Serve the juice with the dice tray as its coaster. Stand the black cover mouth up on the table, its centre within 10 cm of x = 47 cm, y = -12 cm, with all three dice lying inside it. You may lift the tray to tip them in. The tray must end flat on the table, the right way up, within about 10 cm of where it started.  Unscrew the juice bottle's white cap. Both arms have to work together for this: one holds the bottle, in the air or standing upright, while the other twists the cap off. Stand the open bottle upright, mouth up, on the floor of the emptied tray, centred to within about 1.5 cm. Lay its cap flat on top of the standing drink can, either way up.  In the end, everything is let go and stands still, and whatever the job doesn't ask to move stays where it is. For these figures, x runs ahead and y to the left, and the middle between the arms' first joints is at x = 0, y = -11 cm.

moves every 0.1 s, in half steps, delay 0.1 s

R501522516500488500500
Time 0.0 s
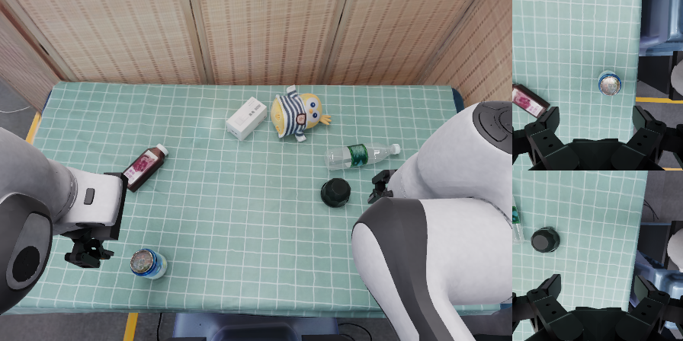C568 R554640280500600496506496400085e559554164 L433639278501600500501500400085e433554160

R500542532500476500500
R502564546500464500500
R501582552498460500500
R501592554496458500500
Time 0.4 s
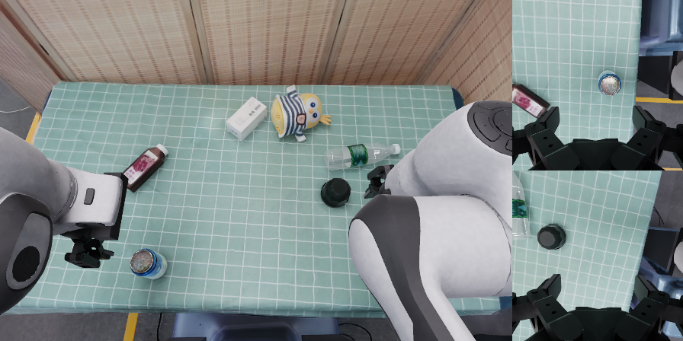C568 R554643284500600499516499401085e559552168 L433639278501600500501500400085e433554160

R501594556494456500500
R503592556494456500500
R503590556496454498500
R503584558496456498500
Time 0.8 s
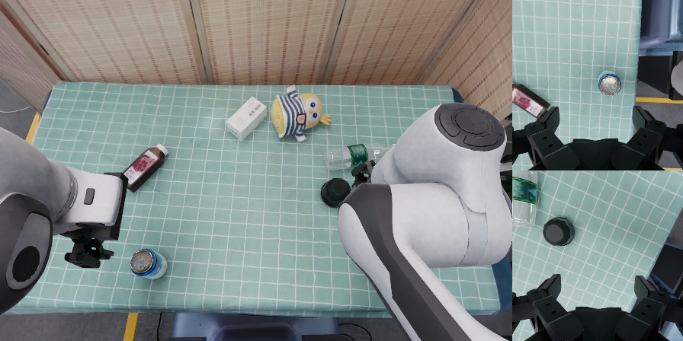C568 R554655292499600499535499406085e560548181 L433639278501600500501500400085e433554160

R503580560498456498500
R503580562496456498500
R503580564496454498500
R505582564496454498500
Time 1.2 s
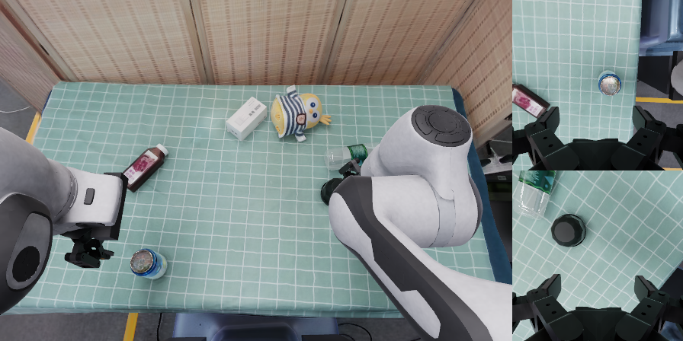C568 R554665299499600500554500416085e560546194 L433639278501600500501500400085e433554160

R505584564498456498500
R503584564498456498500
R503584564498456498500
R500564548496468500500
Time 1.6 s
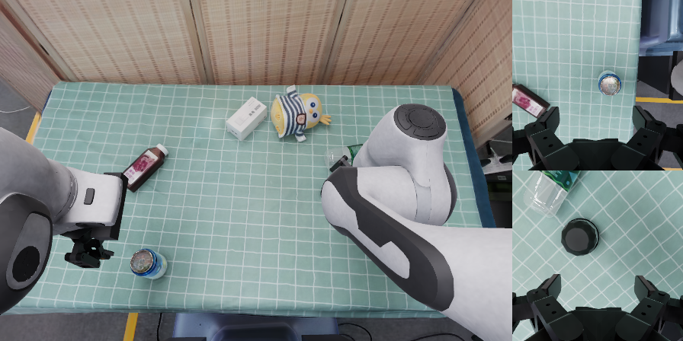C568 R555677308500600500573500432085e559547210 L433639278501600500501500400085e433554160

R498560546496472500500
R496554542498474502500
R496550542498474502500
R496540532498482502500
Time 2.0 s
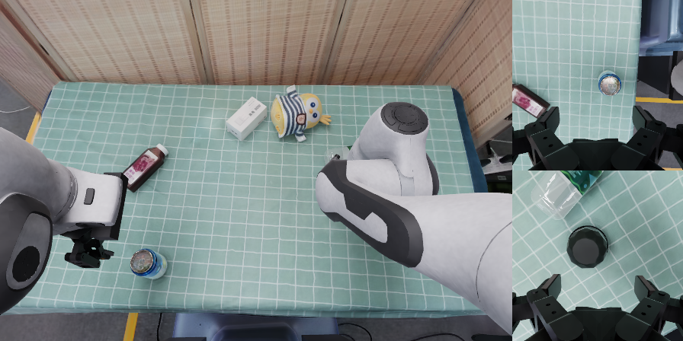C568 R555683313501600500581499441085e557548220 L433639278501600500501500400085e433554160

R497538528498484502500
R497536526500486502500
R497534524500486502500
R497532520498486502500
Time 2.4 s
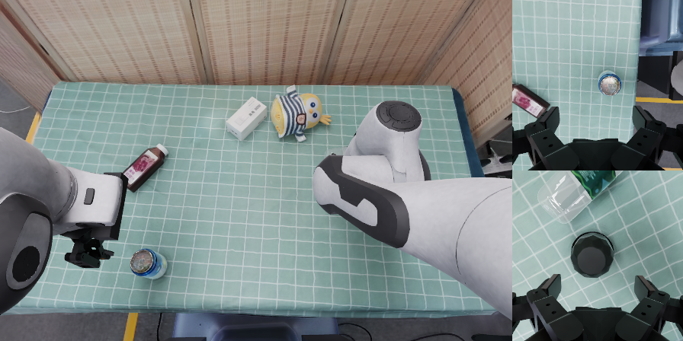C568 R555687316501600500585499447085e556550226 L433639278501600500501500400085e433554160

R497530520498488502500
R497530520498488502500
R497530520500488502500
R497528518500490502500
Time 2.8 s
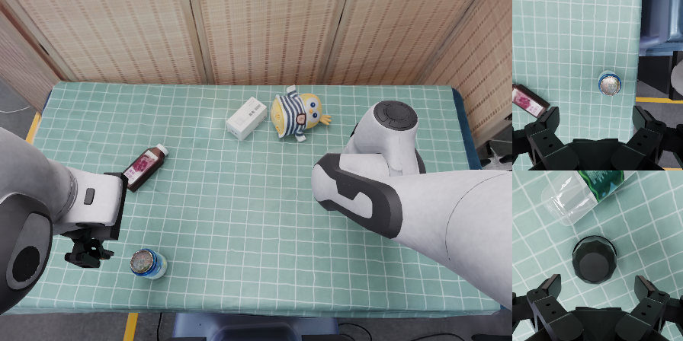C568 R555690318501600500588499452085e556551229 L433639278501600500501500400085e433554160

R495524514498494502500
R496520510
R496516510
R496514508
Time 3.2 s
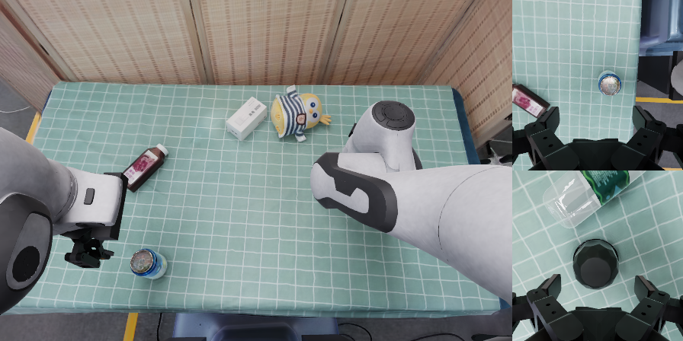C568 R555691319501600500589499454085e555552231 L433639278501600500501500400085e433554160

R496512506
R496512504
R496512504
R498510504
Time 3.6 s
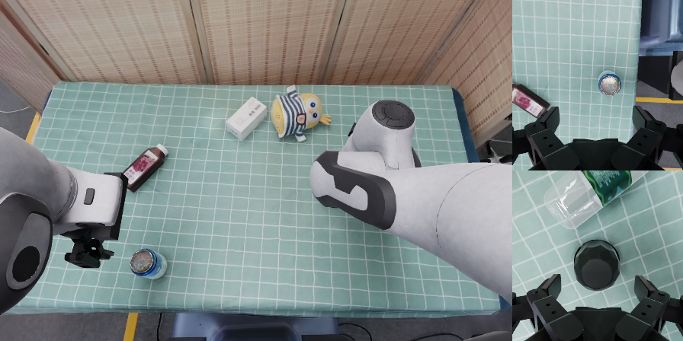C568 R555692319500600500589500455085e555553232 L433639278501600500501500400085e433554160

R498506502
hold
hold
R498496498
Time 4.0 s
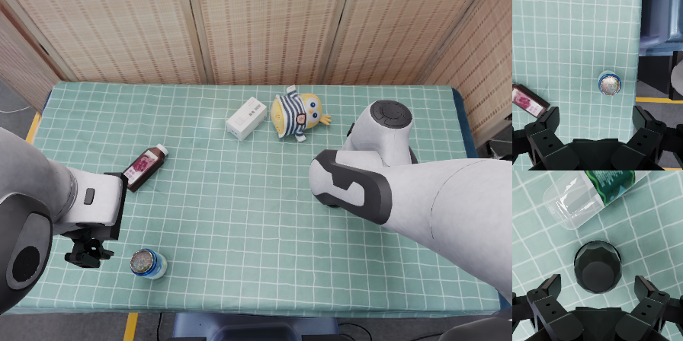C568 R555694320500600499589499455085e555553234 L433639278501600500501500400085e433554160

R498496498
R498496498
R500496498
R500496498
R500496498
R500496498
R500522496 L512508507494492492460
R500546496 L523516515489486485460
R500572496 L535524522485480479460
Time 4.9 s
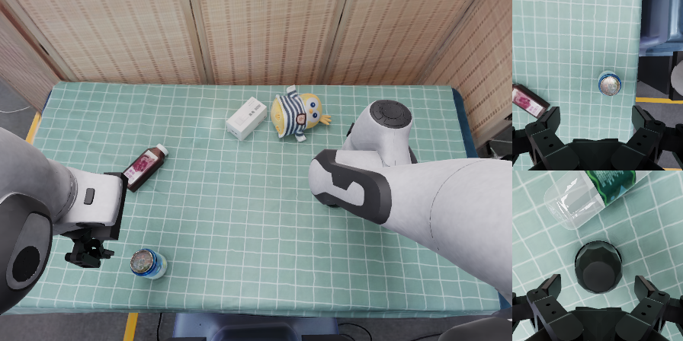C568 R555694320500600499589500455085e555554234 L433639278502600500502500400075e433554160

R500594494 L541532528479476475473
R502590494 L544536534475474473488
R502576494 L546538536473474471500
R504552498 L546538536473474471500
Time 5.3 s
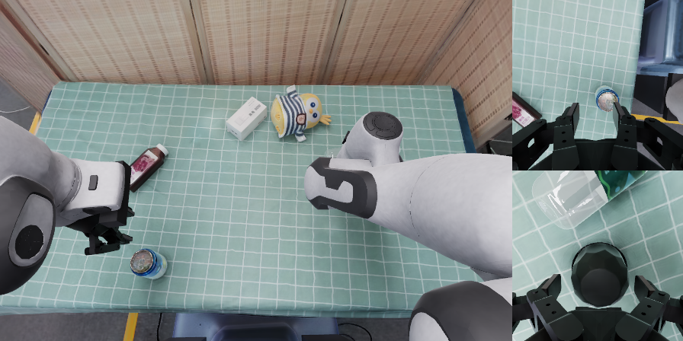C568 R554703319500600499589500455085e554557240 L438643281514599495512493401040e433551167

R504532502 L548536536473474473500
R504516506 L548534534473474473500
R504508508 L550532532475474473500
R504508508502498500460 L550532532475476473500
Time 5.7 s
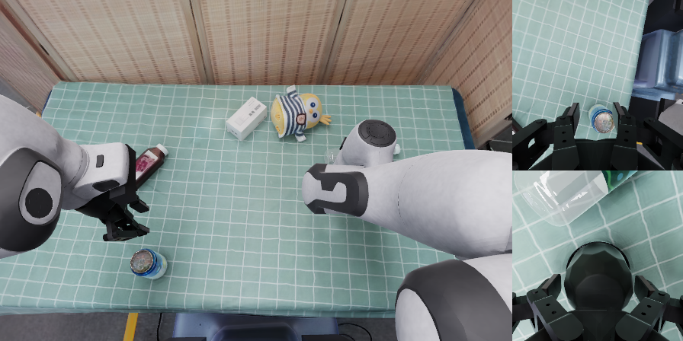C568 R554708318500600498589499455085e553559244 L444647285528595488523481404040e432548178

R504508506502498500460 L551532530475476473500
R504510504502500500460 L551530530473476473500
R504510502500500500460 L551530530473476473500
R504512500500500500460 L550530532473476471500
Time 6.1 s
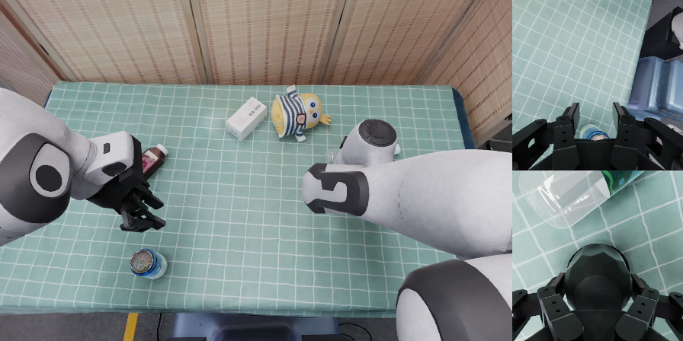C568 R554708319500600499590500455071e553559244 L450651288541590484531470410040e431546188

R504510500500500500460 L550532532473476471500
R504504500 L548532532473476473500
R504498500 L548532532473476473500
R504486500 L548532532475476473500
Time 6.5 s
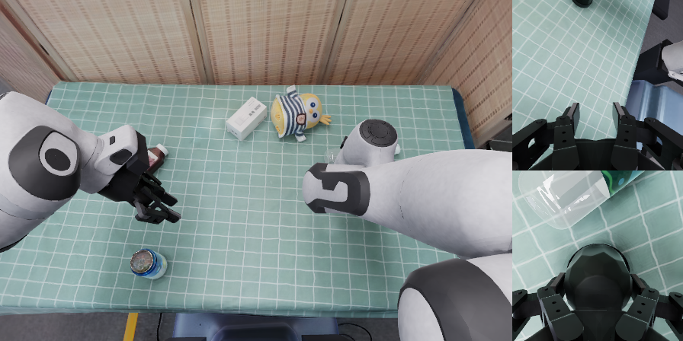C568 R554708319500600499589500455071e554559244 L456655292555581481536457417040e431546198

R504474500 L548530532475476473500
R504452500 L548532532475476473500
R502432498 L548530532475476473500
R500416494489506512490 L548532534475476473500
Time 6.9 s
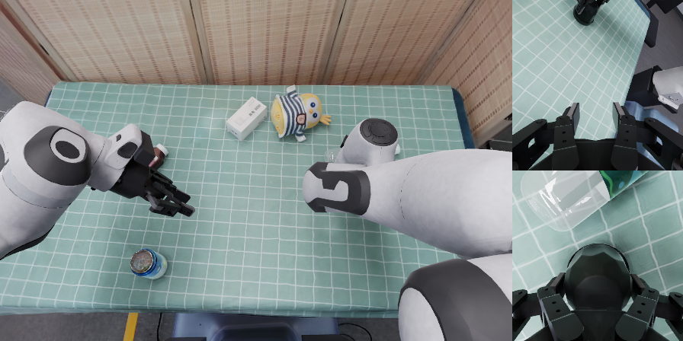C568 R554707320500600500589500455071e554559243 L462659296567572482539445427040e431547208

R500408490479512523490 L546532534475476473500
R496410490470516533490 L546532534475476473500
R492416496468518537490 L546532534475478473500
R478430499468518539490 L546532534475478473500
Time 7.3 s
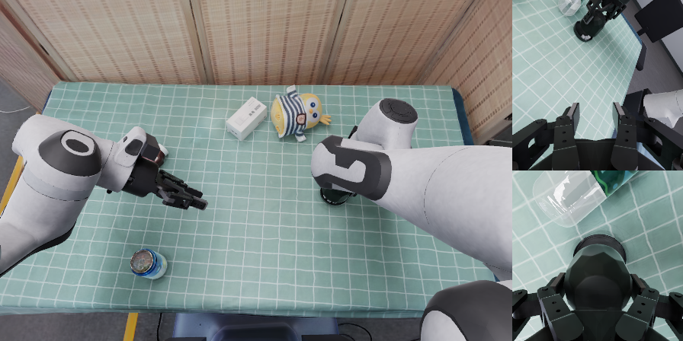C568 R554696320486598488585506448071e557556239 L469664300579559485540432438040e431549218

R464442498466518538490 L546534536475478471500
R452454500466518538490 L546534536475476471500
R446462503464518538490 L544536536475476473500
R446468505464516538490 L544536536475478473500
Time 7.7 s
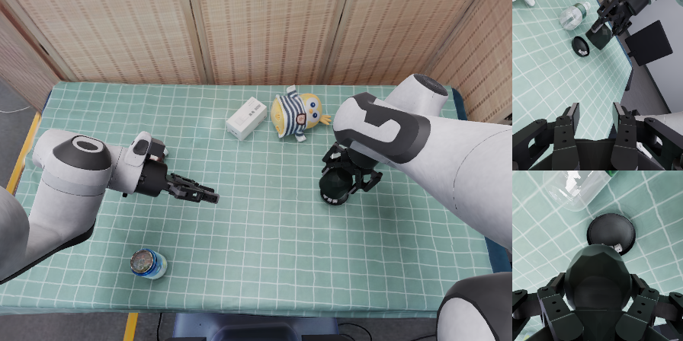C568 R549688319467592477579513440071e559557240 L474667303587549489537422449040e431551225

R448470507462516538490 L544534536477478473500
R450468508462518538490 L546534536477478473500
R449466510462518538490 L548534536477478473500
R450462508462520538490 L548534534477478471500
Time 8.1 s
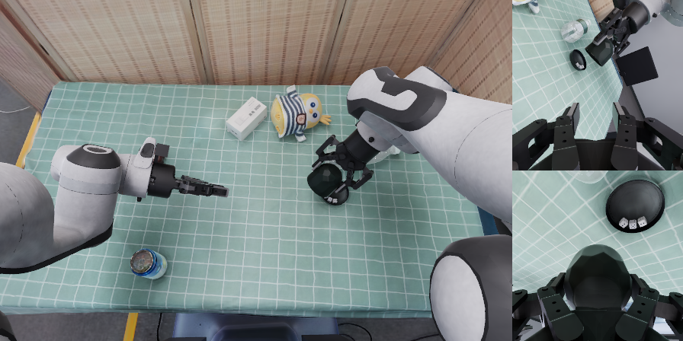C568 R541685320447578467570518431071e562561247 L479671307593537496532414461040e432555234

R450458508460520536490 L548534534477476471500
R450456508460520536490 L548532534477476471500
R450454506458518536490 L546530534477476471500
R450454506458518536490 L546524532477478471500
